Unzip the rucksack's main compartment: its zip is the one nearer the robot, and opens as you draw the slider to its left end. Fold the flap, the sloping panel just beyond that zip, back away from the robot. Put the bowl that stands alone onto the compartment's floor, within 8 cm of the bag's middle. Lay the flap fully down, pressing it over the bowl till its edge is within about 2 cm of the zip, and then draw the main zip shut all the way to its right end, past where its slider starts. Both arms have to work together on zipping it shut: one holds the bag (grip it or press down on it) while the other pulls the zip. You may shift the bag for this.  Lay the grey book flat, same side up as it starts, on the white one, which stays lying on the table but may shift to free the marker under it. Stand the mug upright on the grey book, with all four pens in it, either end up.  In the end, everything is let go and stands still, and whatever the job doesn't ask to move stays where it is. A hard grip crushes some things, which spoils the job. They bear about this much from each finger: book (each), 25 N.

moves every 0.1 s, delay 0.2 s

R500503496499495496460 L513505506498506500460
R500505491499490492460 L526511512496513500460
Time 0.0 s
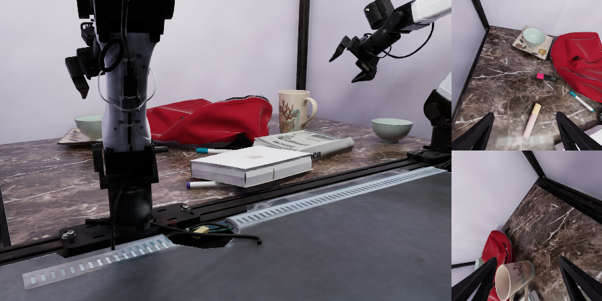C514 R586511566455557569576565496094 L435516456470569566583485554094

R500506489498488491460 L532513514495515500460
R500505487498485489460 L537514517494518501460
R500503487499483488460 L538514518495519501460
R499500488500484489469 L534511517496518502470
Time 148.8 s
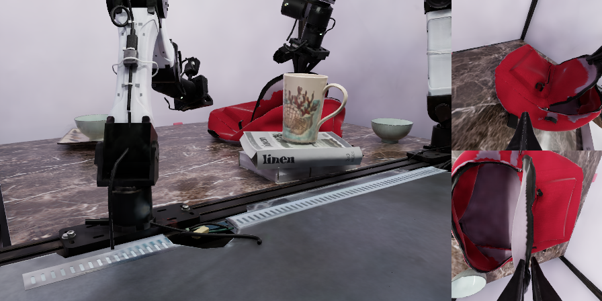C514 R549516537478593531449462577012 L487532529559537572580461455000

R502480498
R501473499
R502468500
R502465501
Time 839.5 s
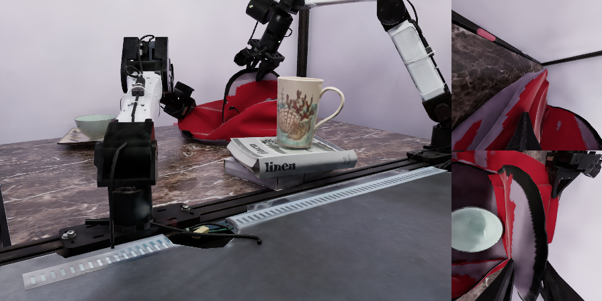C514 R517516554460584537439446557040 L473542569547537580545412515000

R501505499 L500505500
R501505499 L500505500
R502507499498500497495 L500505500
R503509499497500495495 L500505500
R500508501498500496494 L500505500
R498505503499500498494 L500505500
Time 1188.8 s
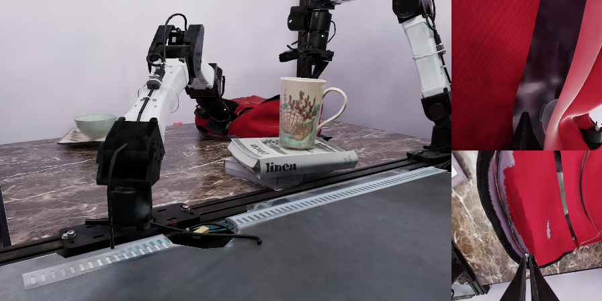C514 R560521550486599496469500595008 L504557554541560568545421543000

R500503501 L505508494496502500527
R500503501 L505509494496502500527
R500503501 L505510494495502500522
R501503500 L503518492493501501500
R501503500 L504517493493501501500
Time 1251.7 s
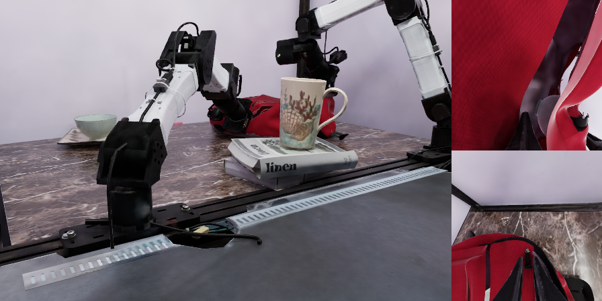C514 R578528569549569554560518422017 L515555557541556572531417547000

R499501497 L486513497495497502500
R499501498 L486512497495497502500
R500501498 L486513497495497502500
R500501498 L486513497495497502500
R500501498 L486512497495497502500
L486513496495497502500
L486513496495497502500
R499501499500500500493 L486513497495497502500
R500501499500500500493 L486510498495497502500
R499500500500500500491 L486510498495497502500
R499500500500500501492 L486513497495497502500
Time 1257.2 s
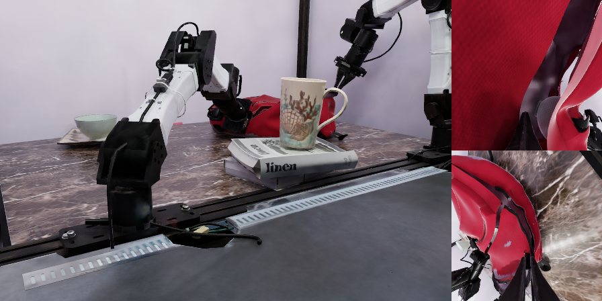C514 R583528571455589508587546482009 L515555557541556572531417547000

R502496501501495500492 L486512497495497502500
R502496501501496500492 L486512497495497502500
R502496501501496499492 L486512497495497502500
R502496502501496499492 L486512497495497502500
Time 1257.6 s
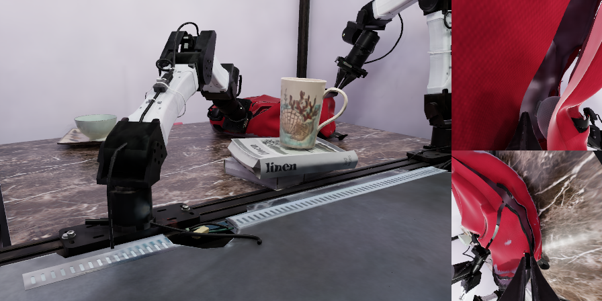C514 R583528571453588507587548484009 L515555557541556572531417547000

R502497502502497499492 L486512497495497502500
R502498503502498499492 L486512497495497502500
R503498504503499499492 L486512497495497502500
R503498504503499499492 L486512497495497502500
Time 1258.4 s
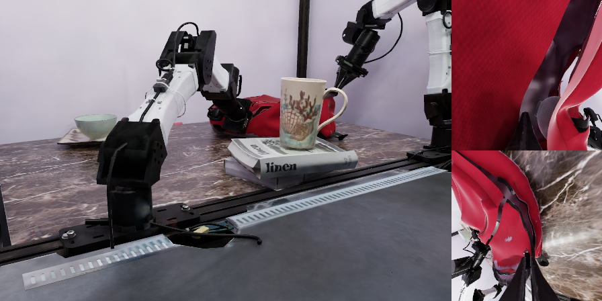C514 R583528570452588503587548486009 L515555557541556572531417547000

R505504512496489506492 L486512497495497502500
R504506514496488507492 L486512497495497502500
R504507515497490507492 L486512497495497502500
R504506514498491506492 L486512497495497502500
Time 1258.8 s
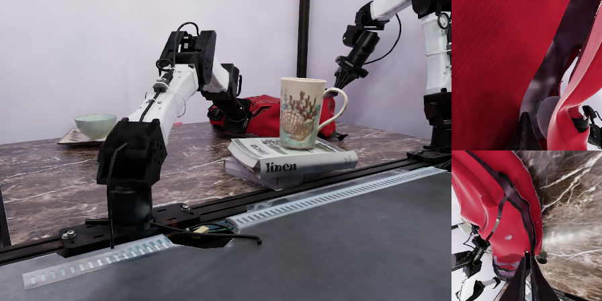C514 R584528572448585494585552492009 L515555557541556572531417547000

R504507514498493505492 L486512497495497502500
R503507514499494504492 L486512497495497502500
R503506512500497503492 L486512497495497502500
R503506512 L486512497495497502500
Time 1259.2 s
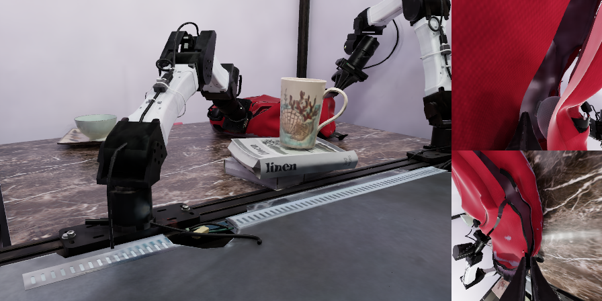C514 R584530575444581485582557497009 L515555557541556572531417547000

R502506512 L486512497495497502500
R502506513 L486512497495497502500
R502508515502501500492 L486512497495497502500
R502508516 L486512497495497502500
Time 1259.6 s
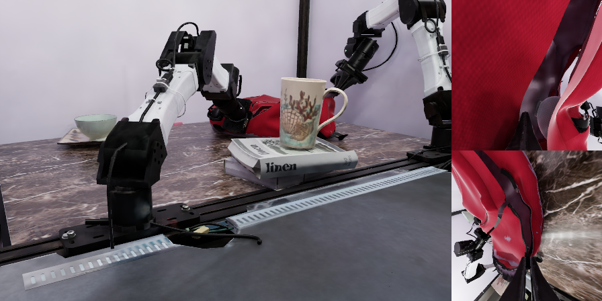C514 R585531576443580483581558499009 L515555557541556572531417547000

R502508516 L487512497495497502500
R502507513 L486512497495497502500
R502505511 L486512497495497502500
R502504510 L486512497495497502500
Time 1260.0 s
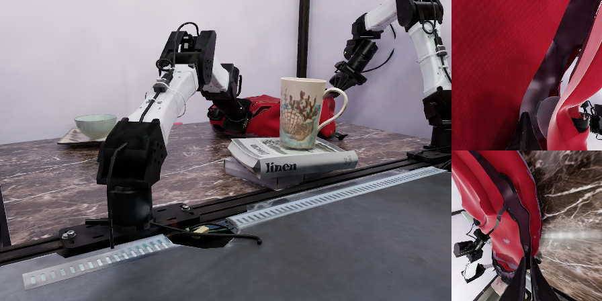C514 R585532578442580482581558499009 L515555557541556572531417547000

R502504510 L486512497495497502500
R502504509 L486512497495497502500
R502504509 L486512497495497502500
R502504509 L486512497495497502500
R502504509 L486512497495497502500
R501503507 L486512497495497502500
R501502506 L486512497495497502500
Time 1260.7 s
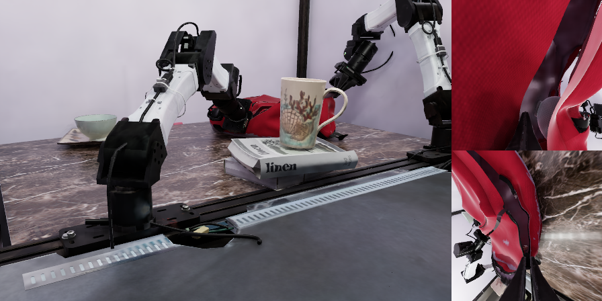C514 R585533579442579483581559500009 L515555557541556572531417547000

R501501504 L486512497495497502500
R501500503 L486512497495497502500
R501499502 L487512497495497502500
L486512497495497502500
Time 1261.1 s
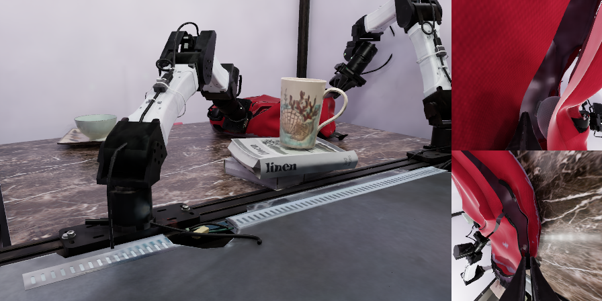C514 R585533580442580484581559500009 L515555557541556572531417547000

L486512497495497502500
L486512497495497502500
L486512497495497502500
L486512497495497502500
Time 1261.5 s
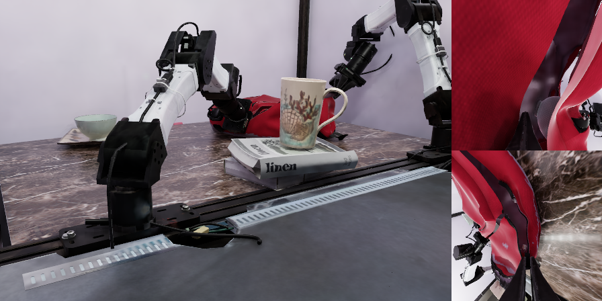C514 R585534580442580484581559500009 L515555557541556572531417547000

L486512497495497502500
L486512497495497502500
L486512497495497502500
L486512497495497502500
R500503505501501499492 L486512497495497502500
R499507510501503498492 L486512497495497502500
R498510515502505496492 L486512497495497502500
R497514519503506495492 L486512497495497502500
R495516521503507495492 L486512497495497502500
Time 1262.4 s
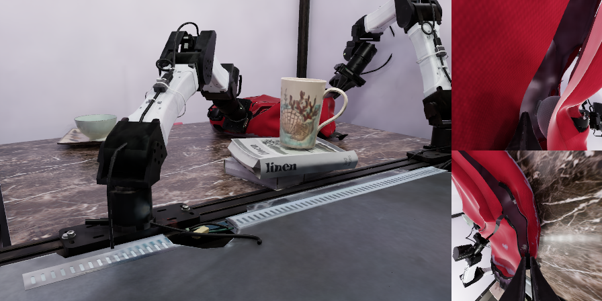C514 R585534582442581486581558499009 L515555557541556572531417547000

R494518521504508495492 L486512497495497502500
R493518521503507496492 L486512497495497502500
R492518520503507496492 L486512497495497502500
R491519518502506497492 L486512497495497502500
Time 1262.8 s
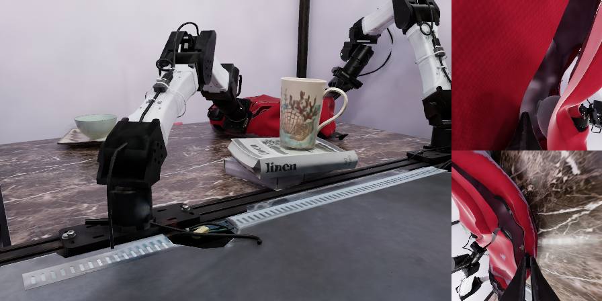C514 R584537586446584492584554496009 L515555557541556572531417547000

R491518516502505497492 L486512497495497502500
R492515512501504498492 L486512497495497502500
R492514510500503498492 L486512497495497502500
R492513509 L486512496495497502500
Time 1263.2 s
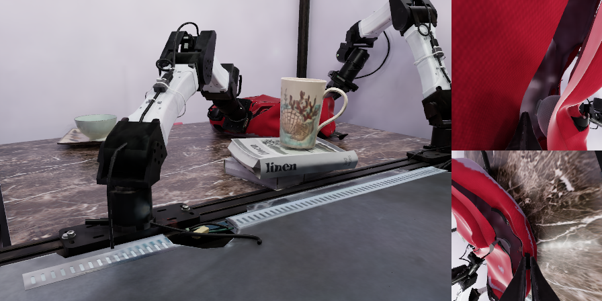C514 R582541590447585497585552494009 L515555557541556572531417547000

R492512508 L486512497495497502500
R492512508500502499492 L486511497495497502500
R492512508 L487510498495497502500
R492512508 L486512496495497502500
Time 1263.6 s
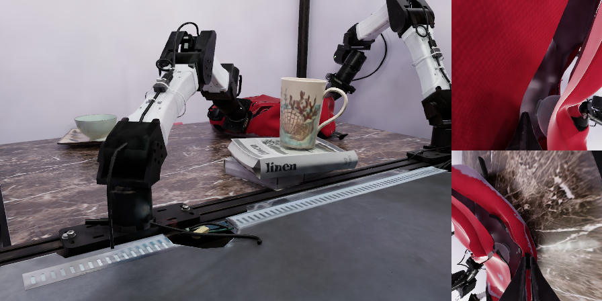C514 R581543592448586498586551493009 L515555557541556572531417547000

R493511506 L486512497495497502500
R494509504 L486512497495497502500
R495507503 L487510498495497502500
R495507502 L486512497495497502500
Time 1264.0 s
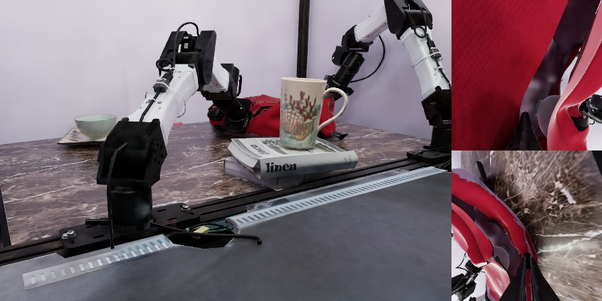C514 R580544594449586498586551493009 L515555557541556572531417547000

R495507502 L486512497495497502500
R495506502 L486512497495497502500
R497504500 L486512497495497502500
R498503498 L486512496495497502500
R499502498 L486512496495497502500
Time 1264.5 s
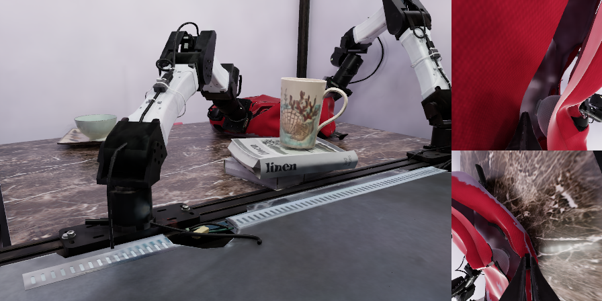C514 R579545595449586499586551493009 L515555557541556572531417547000

R499502498 L486511497495497502500
R500502498 L487509498495497502500
R499502498 L487510498495497502500
R500502498 L486512497495497502500
R500502498 L486512497495497502500
R500502498 L486512497495497502500
R500502498 L486512496495497502500
R500502498 L486512497495497502500
R500502499 L487511497495497502500
R500502498 L487510498495497502500
R500502498 L486512497495497502500
R499503500 L486512497495497502500
R497505502499499501492 L486512496495497502500
R496507503 L486512496495497502500
R495508505498498501492 L487512497495497502500
R495510505 L487509498495497502500
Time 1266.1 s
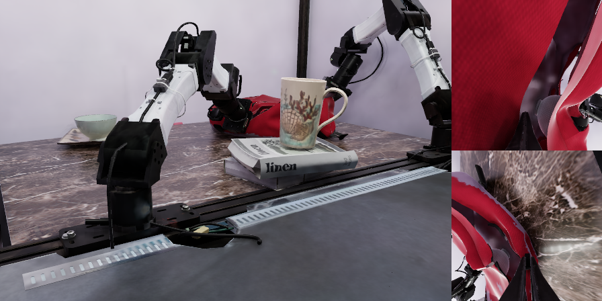C514 R579545595449586499586551493009 L515555557541556572531417547000

R495512504497498501492 L487510497495497502500
R497512499497499500492 L487512496494498502500
R499512497496499500492 L487512496495498502500
R500511495496500499492 L487512496495498502500
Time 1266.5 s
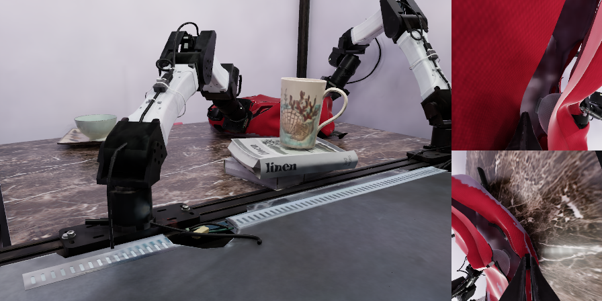C514 R578545598447585499585553495009 L515555557541556572531417547000

R500511495496500499492 L487512496495498502500
R500511495496500499492 L487511496495498502500
R500511495496500499492 L487511497495498502500
R500511495496500499492 L487511497495498502500
R500511495496500499492 L487512496495498502500
R500511495496500499492 L487512496495498502500
R500511495496500499492 L487512496495498502500
R500511495496500499492 L487511497495498502500
R500511495496500499492 L487511497495498502500
R500511495496500499492 L487512496495498502500
R500511495496500499492 L487512496495498502500
R500511495496500499492 L487512496495498502500
R500511494496500499492 L487511496495498502500
R500510496498503497492 L487511496495498502500
R499509497500507495492 L487511497495498502500
R498508498502510493492 L488511497495498502500
R498507499503513491492 L487512496495498502500
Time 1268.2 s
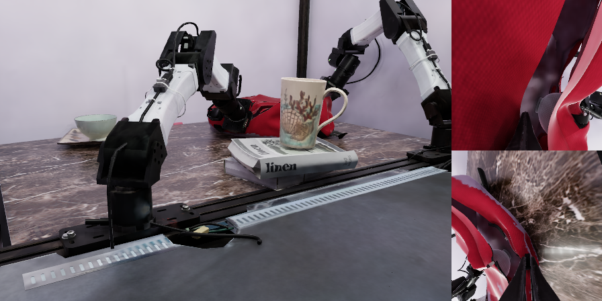C514 R577545598447585500585553494009 L515555557541556572531417547000

R498507499504515489492 L487512496495498502500
R498508499504515490492 L487512496495498502500
R498508498505516490492 L487512496495498502500
R498508498505516490492 L487511497495498502500
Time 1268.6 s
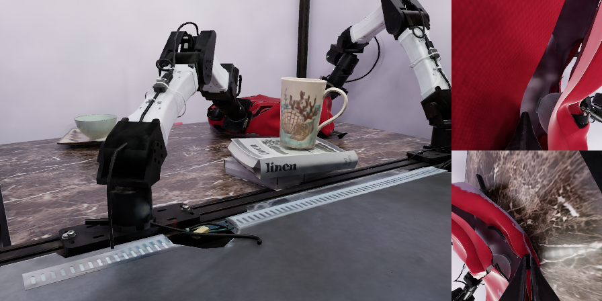C514 R577545598454588508588547488009 L515555557540556572531417547000

R498508499504512493492 L488511497495498502500
R499508499502509495492 L487511496495498502500
R499508499500505498492 L487512496495498502500
R500509498499504499492 L488512496495498502500
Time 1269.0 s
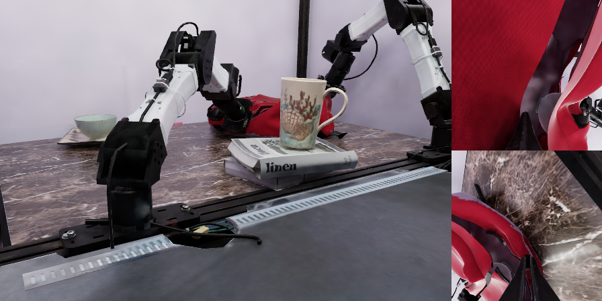C514 R576545598462591517589541482009 L515555557540556572531417547000

R500509498499504499492 L488511496495498502500
R500509498499504499492 L488511496495498502500
R500509498499504499492 L488512496495498502500
R500509498499503499492 L488512496495498502500
R500509498499503499492 L488512496495498502500
R500508498499503499492 L488512496495498502500
R500509498499503499492 L488512496495498502500
R500509498499503499492 L488512496495498502500
R500509498499503499492 L488512496495498502500
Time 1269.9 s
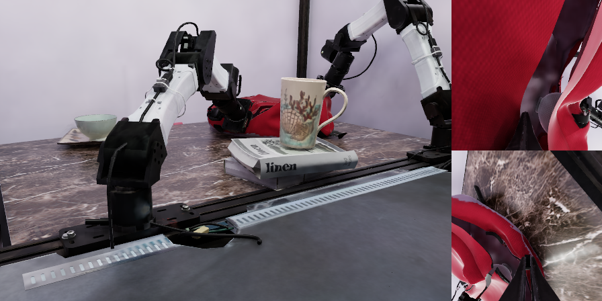C514 R576545598462591518589541480009 L515555557540556572531417547000

R500506499500502499492 L488512496495498502500
R500504499 L488512496495498502500
R500502500500500499492 L488512496495498502500
R500500500500499499492 L488512496495498502500
R500500500500499499516 L488512496495498502500
R500500500500499499516 L488512496495498502500
R500500500500499499514 L488512496495498502500
R499495498 L488512496495498502500
R498490498502498501500 L488512496495498502500
R498489498502498501500 L488512496495498502500
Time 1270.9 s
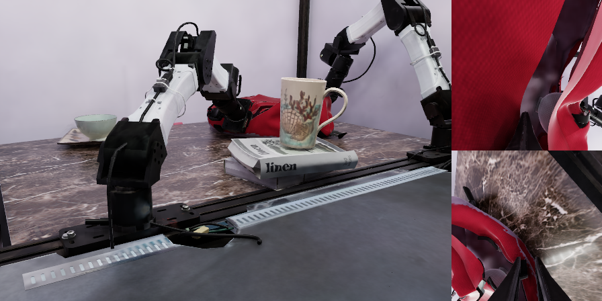C514 R577548598464592517590539479024 L515555557540556572531417547000

R501481497502498501500 L488512496495498502500
R504472495502498501500 L488512496495498502500
R507464494502498501500 L488512496495498502500
R510457493502498501500 L488512496495498502500
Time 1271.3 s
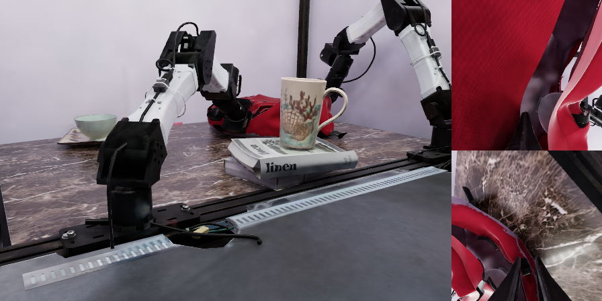C514 R577548598465592517590538479024 L515555557540556572531417547000

R511455491 L488512496495498502500
R513457489 L488512496495498502500
R515456484 L488512496495498502500
R514452479 L488512496495498502500
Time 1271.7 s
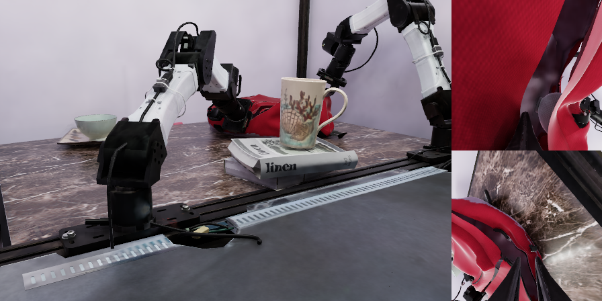C514 R579535598464591519590540481024 L515555557540556572531417547000

R513448476 L488512496495498502500
R512445474 L488512496495498502500
R513446474 L488512496495498502500
R514449472497498501500 L488512496495498502500
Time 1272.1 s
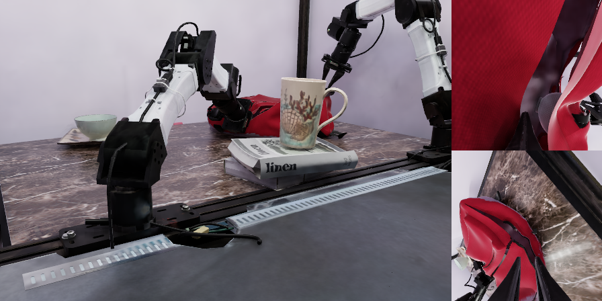C514 R581523595464591520590540481024 L515555557540556572531417547000

R511465477496498500500 L488512496495498502500
R509481481496498500500 L488512496495498502500
R506493484496498500500 L488512496495498502500
R504498487496498500500 L488512496495498502500
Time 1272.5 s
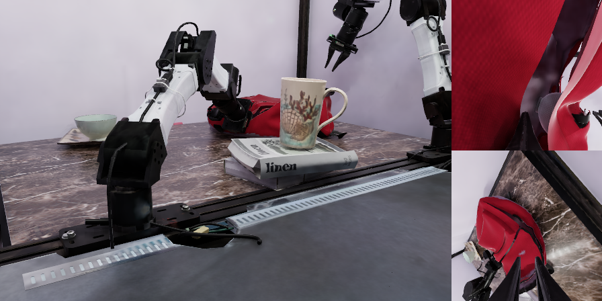C514 R583510591464591521590540481024 L515555557540556572531417547000

R503497490497498501500 L488512496495498502500
R503497491 L488512496495498502500
R502496494 L488512496495498502500
R502496496 L488512496495498502500
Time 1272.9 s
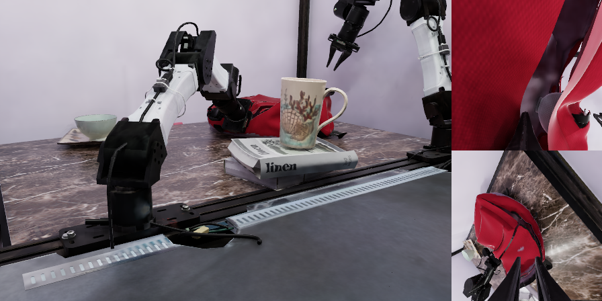C514 R584511589464592518590539481024 L515555557540556572531417547000

R501497497 L488512496495498502500
L488512496495498502500
L488512496495498502500
R500503500 L488512496495498502500
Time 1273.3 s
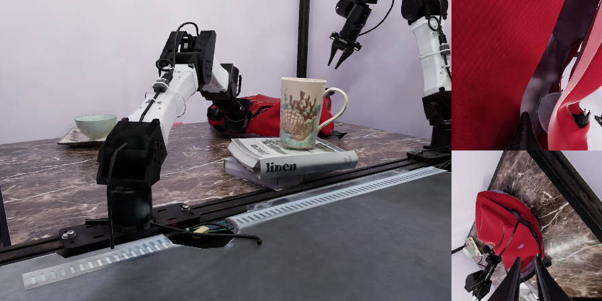C514 R584509588463591518590540482024 L515555557540556572531417547000

R500503501 L488512496495498502500
R500503501 L488512496495498502500
R500503501 L488512496495498502500
R500503501 L488512496495498502500
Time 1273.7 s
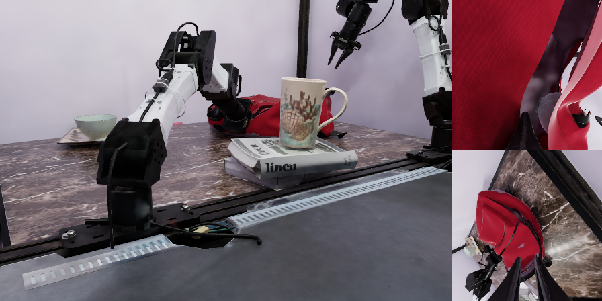C514 R584509588462591518590540482024 L515555557540556572531417547000

R500503500 L488512496495498502500
R500503500 L488512496495498502500
R500503501 L488512496495498502500
R500503500 L488512496495498502500
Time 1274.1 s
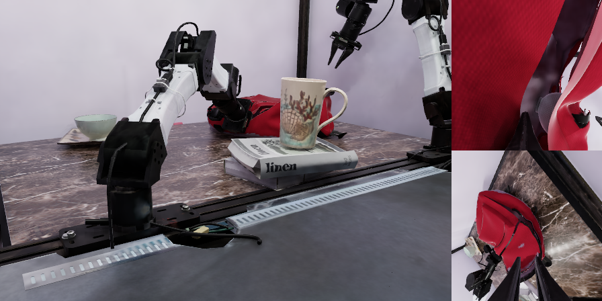C514 R584509588462591518590540482024 L515555557540556572531417547000

R500503500 L488512496495498502500
R500503501 L488512496495498502500
R500502501 L488512496495498502500
L488512496495498502500
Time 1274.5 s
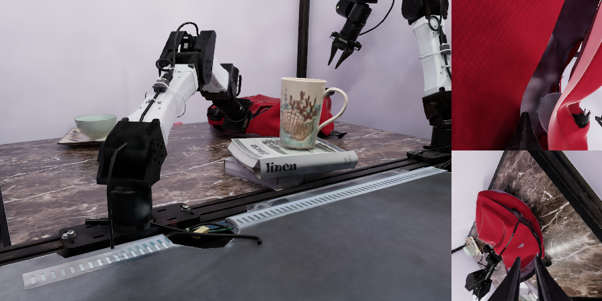C514 R584509588463591517590540482024 L515555557540556572531417547000

L488512496495498502500
L488512496495498502500
L488512496494498502500
L488512496495498502500
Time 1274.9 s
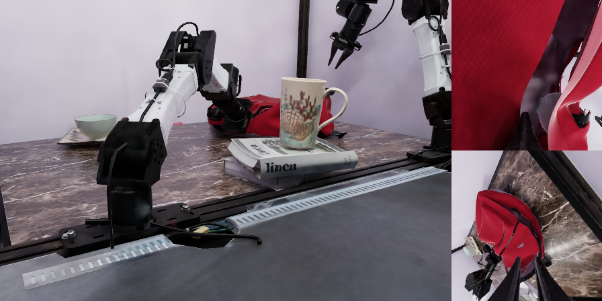C514 R584509588463591517590540482024 L515555557540556572531417547000

L488512496495498502500
L488512496495498502500
L488512496495498502500
L488512496495498502500
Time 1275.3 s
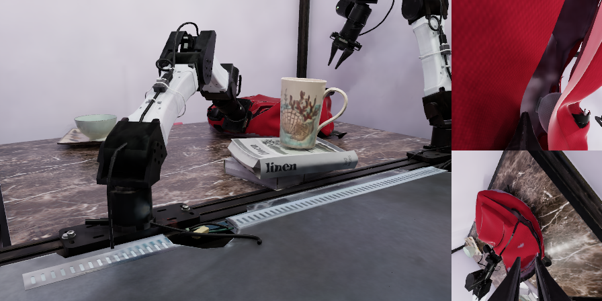C514 R584509588463591517590540482024 L515555557540556572531417547000

L488512496495498502500
L488512496495498502500
L488512496495498502500
L488512496495498502500
L488512496495498502500
L488512496495498502500
L488512496495498502500
L488512496495498502500
L488512496495498502500
L488512496495498502500
L489510496495498502500
L491509497496498502500
L492507497496498502500
L493505498497499501500
L494504498497499501500
L496502498
L497500499498499501500
L498498499499499500500
L499497500
L501495500500500500500
L501495500
L500495500
L500495500
L501495500
L500493499
L499492497
L498490496
L498488495
L497485495
L497483494
L496482493
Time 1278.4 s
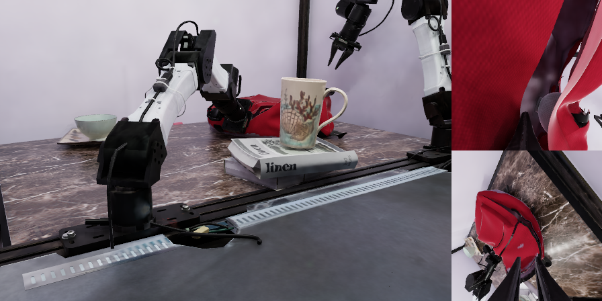C514 R584510588463591517590540482024 L514555556540556573531417547000

L496482493
L496483495
L497483497
L498483499
